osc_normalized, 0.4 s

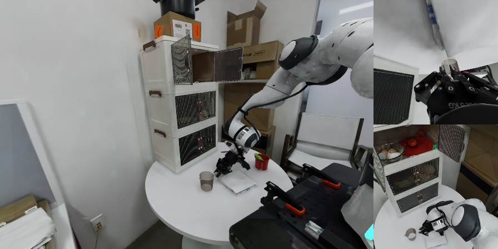R 548 38 64, 19 71 -67, -96 27 2, 21. Camera -5 477 594, 86 -42 -30, -46 -89 -6

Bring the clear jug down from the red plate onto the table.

[-0.003, -0.002, -0.043, 0.001, 0.001, -0.001, 1.00]
